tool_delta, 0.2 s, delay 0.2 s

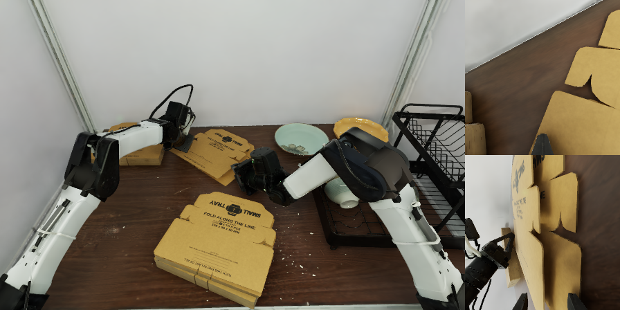R -1 627 661, -53 41 74, 30 91 -29, 35. L -203 637 834, -2 71 71, 90 32 -29, 0. Camera 654, -1 65 76, 100 2 0

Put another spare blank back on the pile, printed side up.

R506493503502500499501 L494506497499499502500
